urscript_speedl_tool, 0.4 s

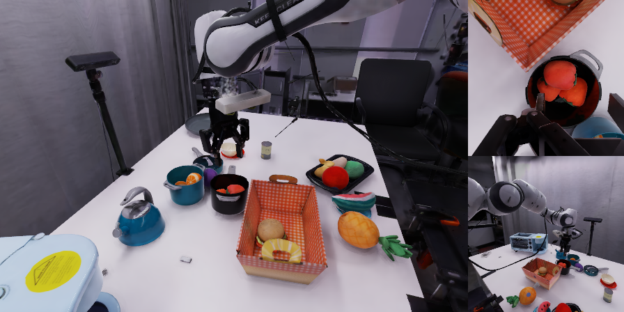R -12 350 570, 12 98 -16, -80 0 -60, 68. Camera 525, 0 51 86, 100 0 0

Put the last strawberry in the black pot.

speedl(in_tool([0.000, 0.001, -0.008, -0.01, 0.00, 0.01]), a=5)
rq_move(0)
